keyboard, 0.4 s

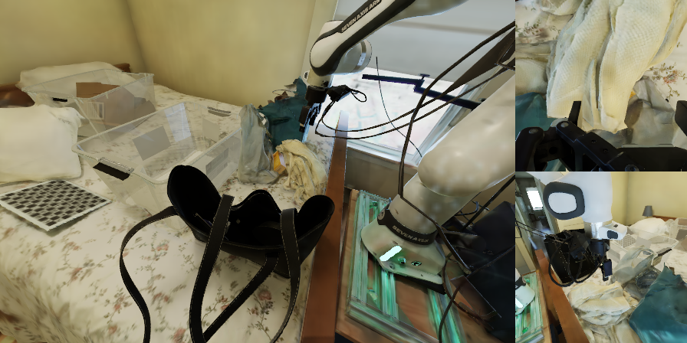R 221 333 715, -4 100 -1, -59 -3 -81, 88. Camera 603, 4 62 78, 100 -6 0

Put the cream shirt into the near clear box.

> d1 f15 w4 e2 l1
